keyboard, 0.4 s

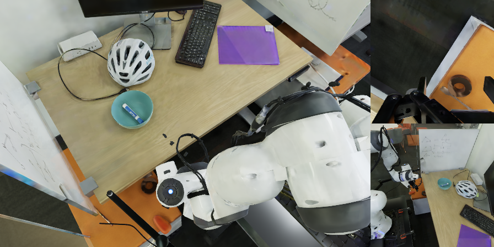R -30 1009 244, 1 96 27, -44 24 -86, 80. Camera 987, 1 89 46, 100 -1 0

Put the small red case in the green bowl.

> a27 f67 s67 k9 e3 j7 x1
